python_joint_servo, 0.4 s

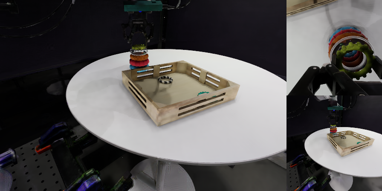R joints 11 23 8 -103 -5 126 -35, 612 199 111, 0 -1 -100, -84 54 -1, 64. Camera 177 -329 267, 56 64 -52, 75 -66 -1
arm.servo_j([0.195, 0.406, 0.134, -1.799, -0.079, 2.200, -0.617])
arm.gripper.move(0.064)

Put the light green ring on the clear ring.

arm.servo_j([0.185, 0.412, 0.144, -1.790, -0.072, 2.197, -0.624])
arm.gripper.move(0.025)
